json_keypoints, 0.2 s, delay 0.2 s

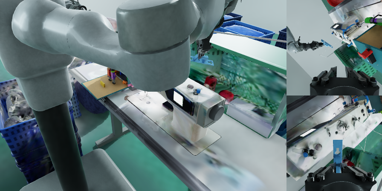R 497 -295 367, 38 35 -86, 46 73 50, 13. L 418 290 362, 31 -94 -15, 51 29 -81, 24. Camera -124 -763 711, 50 65 -58, 80 -61 0
{"right": {"points": [451.8, -337.5, 469.5, 489.5, -307.2, 358.5, 504.7, -283.1, 375.1]}, "left": {"points": [381.2, 402.6, 379.1, 429.1, 296.1, 343.9, 406.7, 283.4, 379.3]}}

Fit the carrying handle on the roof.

{"right": {"points": [434.7, -283.8, 479.4, 478.9, -244.1, 374.4, 485.6, -223.5, 388.1]}, "left": {"points": [391.6, 399.2, 394.8, 433.9, 291.6, 356.0, 408.7, 278.5, 389.7]}}
